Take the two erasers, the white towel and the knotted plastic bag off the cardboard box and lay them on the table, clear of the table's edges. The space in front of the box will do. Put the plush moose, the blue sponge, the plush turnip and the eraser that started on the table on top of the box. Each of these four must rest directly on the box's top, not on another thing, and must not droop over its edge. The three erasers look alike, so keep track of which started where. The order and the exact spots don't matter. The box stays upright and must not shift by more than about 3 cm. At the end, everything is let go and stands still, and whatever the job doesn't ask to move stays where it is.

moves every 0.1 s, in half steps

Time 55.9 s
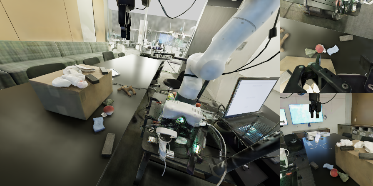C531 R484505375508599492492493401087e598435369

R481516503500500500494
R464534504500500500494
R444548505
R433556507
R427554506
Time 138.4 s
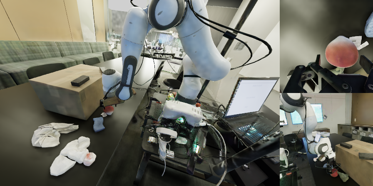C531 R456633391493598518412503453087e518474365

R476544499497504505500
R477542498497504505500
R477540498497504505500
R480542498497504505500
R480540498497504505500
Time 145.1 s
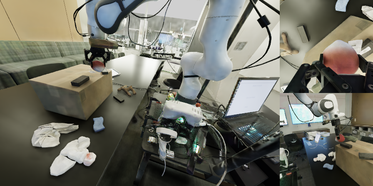C531 R437550397488598513421499438075e555441371

R411474527506488501490
R405474527506486501490
R394472529506482501490
R387472529504482502490
R381476532504482502490
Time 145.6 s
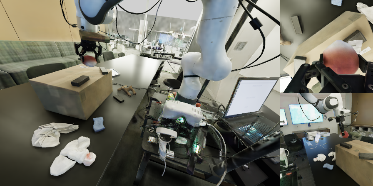C531 R423544398486598512428499430074e546446369

R379480533506482501490
R379486536506482501490
R378490534506482501490
R379498536503482500490
R377504537503482500490
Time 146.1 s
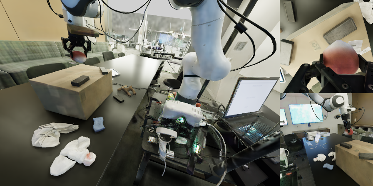C531 R406540399485598510438499422074e533456370

R379514539504484502490
R378522541504484502490
R385540541504484502490
R391552541504484502490
R408570540503488503490
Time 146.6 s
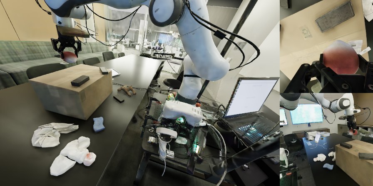C531 R392544401485598509446500416074e520470373

R421580540504492505490
R441588536504496505490
R456590534
R466584531502500506490
R470572530502500509490
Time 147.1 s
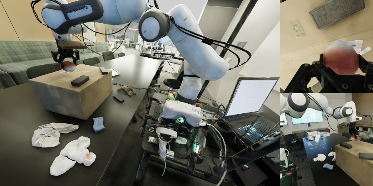C531 R385562403487599509450502413074e512484375

R475560529502502509490
R478538526501502510490
R482532525499502508490
R485528526501502507490
R486528527501502507490
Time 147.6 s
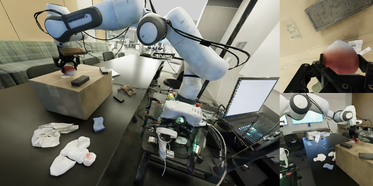C531 R384569403486599509450501413074e511487375

R486530527501502507490
R485530526501502507490
R486528524501502507490
R486528524501502507490
R486524524501502507490
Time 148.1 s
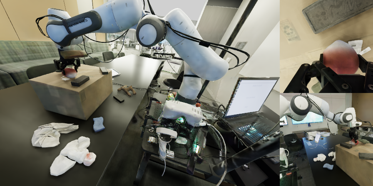C531 R384573403486599510450501413074e511488375

R488518526501502507490
R486512527501502507490
R486510527501502507490
R486508524501502507490
R486508524501502507490
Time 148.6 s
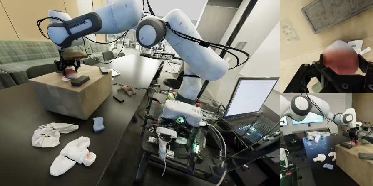C531 R384574404485598510450501413074e510489376

R489508522501502507490
R493506516
R496502508
hold
hold
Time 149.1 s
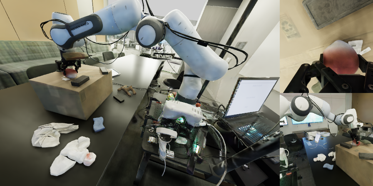C531 R382574407483598509449499414074e510489377

hold
hold
R503500500502500499514
R502500499502500499513
R503500500502500499513
R503500500502500499507
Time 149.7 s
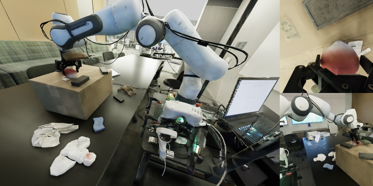C531 R382575406483598509449499414087e510489377

hold
hold
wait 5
R512454493
R521408485
R542370475500502500492
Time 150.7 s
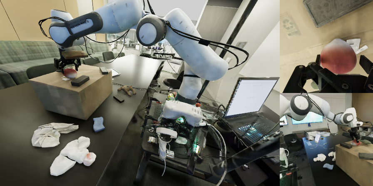C531 R382572406482598510450500413087e511488377

R565348472497502497492
R598362486498504494495
R622386503498504494500
R631434526498504494500
R631470539495502494500
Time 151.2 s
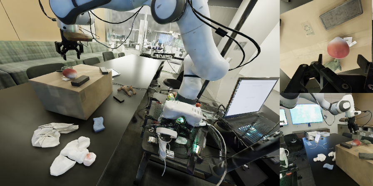C531 R394547406482598511450500414079e523467374

R606494534
R594510539494494499500
R587516542494490502500
R572514539495490504500
R573516544491488505500
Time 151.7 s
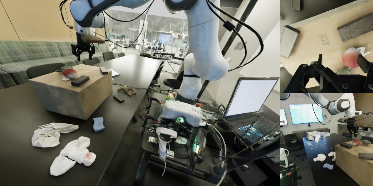C531 R409549415483598509452500413079e533456376

R572516546488486507500
R561514535488488507500
R562516537485486507500
R562520537484486508500
R550516529485486510500
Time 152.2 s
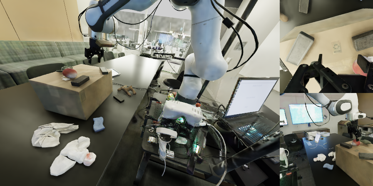C531 R421554424482598503458495409079e538451380

R552518535485486510500
R553522539485486510500
R545516533486488509500
R548520538486488509500
R549522540485486510500
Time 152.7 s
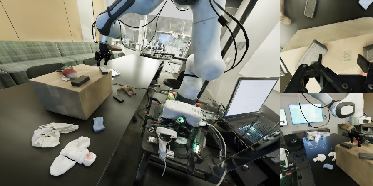C531 R431560433481598495466489407079e542450385

R541518534488488510500
R543522539488488510500
R546524543486486512500
R537518535488488510500
R540522542486488509500
